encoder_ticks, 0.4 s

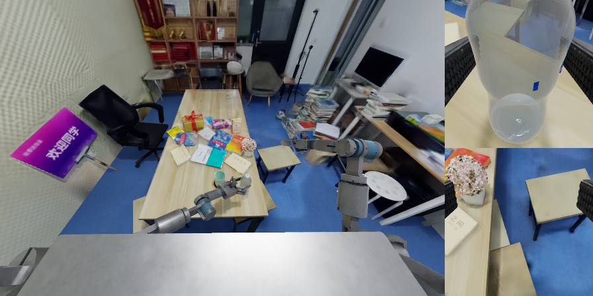R joints 123 -76 -82 -97 17 84 -6, 630 -393 385, 75 2 -66, 1 -100 -1, 92. L joints -98 -108 140 -49 -1 5 6, 519 -155 130, 52 -73 -45, -81 -58 1, 65. Torso joints 186. Base. Camera 51 0 947, 69 -1 -72, -1 -100 0
3451,1187,1112,940,2239,3001,1982,92,930,824,3639,1490,2042,2099,2111,65,186,0,0,2048

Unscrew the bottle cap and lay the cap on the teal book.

3451,1187,1112,940,2239,3001,1982,92,934,817,3623,1483,2004,2112,2169,51,186,0,0,2048
